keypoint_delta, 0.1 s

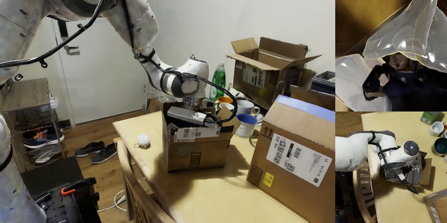R 95 532 689, -7 99 -12, -89 0 45, 69. Camera 594, 1 48 88, 100 -3 0

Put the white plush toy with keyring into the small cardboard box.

R499488498504500499496500503
